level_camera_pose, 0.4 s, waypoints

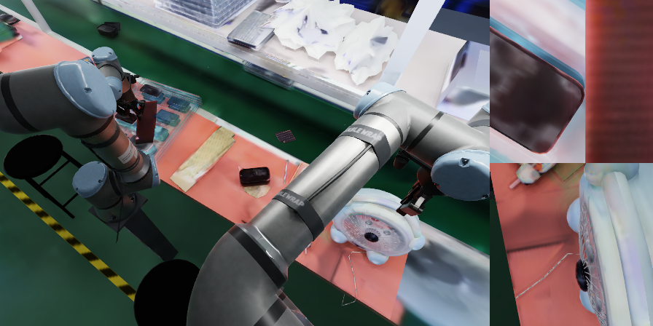R 388 591 256, -6 100 -7, 66 9 74, 28. L -491 842 791, 0 100 -1, 99 0 15, 28. Camera 944, -1 84 55, 100 1 0
R597648314494600493566509574028 L377711448500600499599500515028

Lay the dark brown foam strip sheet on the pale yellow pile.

R597648314494600494566509574028 L377715448500600499599500514028
